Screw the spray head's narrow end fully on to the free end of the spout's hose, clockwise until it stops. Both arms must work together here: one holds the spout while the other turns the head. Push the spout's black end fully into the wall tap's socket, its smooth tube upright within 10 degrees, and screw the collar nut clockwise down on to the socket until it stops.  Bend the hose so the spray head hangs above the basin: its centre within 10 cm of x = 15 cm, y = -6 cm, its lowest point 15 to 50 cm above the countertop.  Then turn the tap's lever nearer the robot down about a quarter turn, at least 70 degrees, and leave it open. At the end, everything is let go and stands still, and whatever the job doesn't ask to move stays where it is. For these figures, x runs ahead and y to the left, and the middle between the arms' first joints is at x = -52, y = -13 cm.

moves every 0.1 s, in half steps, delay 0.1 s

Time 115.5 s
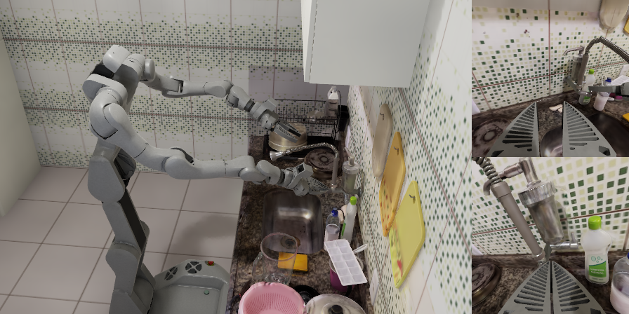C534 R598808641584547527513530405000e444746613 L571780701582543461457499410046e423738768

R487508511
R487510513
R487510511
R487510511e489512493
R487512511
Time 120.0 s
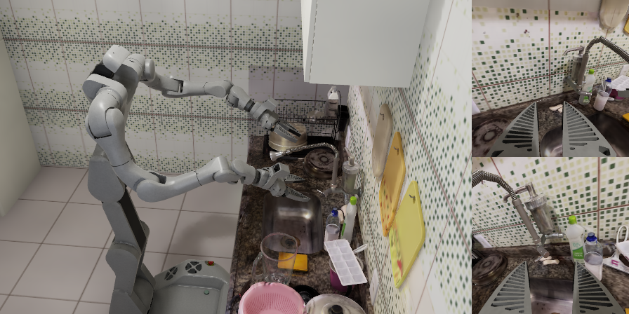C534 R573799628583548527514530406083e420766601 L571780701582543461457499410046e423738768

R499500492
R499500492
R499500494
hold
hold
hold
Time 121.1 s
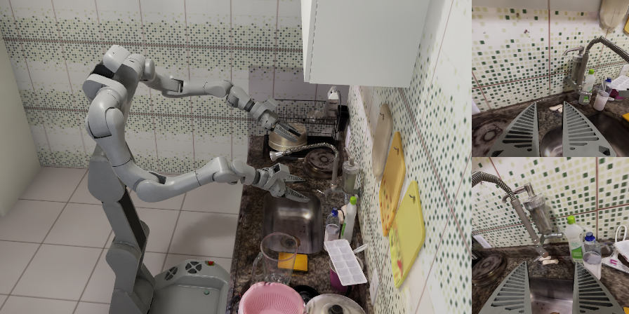C534 R573799627583548527513530406083e420766601 L571780701582543461457499410046e423738768

hold
hold
hold
hold
hold
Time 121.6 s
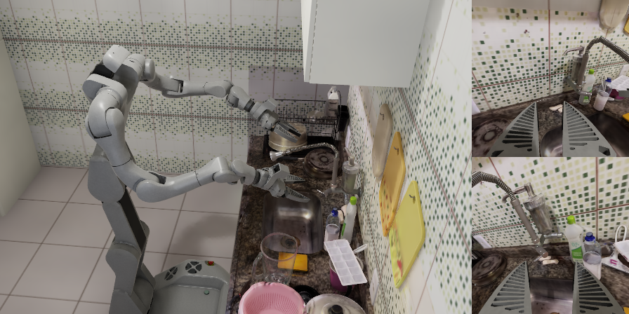C534 R573799627583548527513530406083e420766601 L571780701582543461457499410046e423738768

done
